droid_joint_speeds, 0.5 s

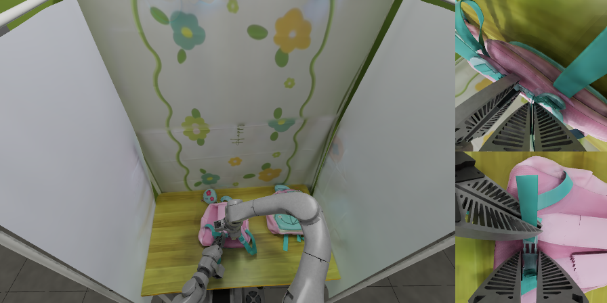R joints 45 -23 -124 -116 77 -58 14, 435 -67 72, 13 -1 -99, 99 9 13, 28. L joints 103 24 30 -138 129 -8 -33, 433 -12 83, 86 -34 -36, 2 75 -66, 3. Camera -46 -18 1259, 68 -2 -73, -2 -100 1

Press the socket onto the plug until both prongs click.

[-0.02, 0.00, -0.01, 0.00, 0.00, 0.00, -0.02, 1.00, 0.00, 0.00, 0.00, 0.03, 0.00, 0.02, 0.02, 1.00]
